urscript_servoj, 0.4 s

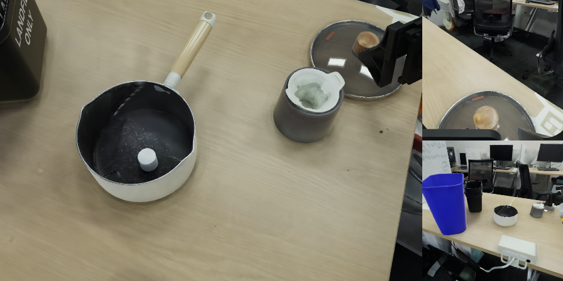R joints -36 143 96 26 -22 -9, 555 -334 52, 92 -20 -33, -21 -98 2, 68. Camera 403 153 559, 35 -29 -89, -63 -77 1
servoj([-0.6325, 2.4933, 1.6775, 0.4537, -0.3925, -0.1602])
rq_move(21)

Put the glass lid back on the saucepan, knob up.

servoj([-0.6100, 2.5452, 1.7523, 0.4516, -0.3816, -0.1299])
rq_move(42)
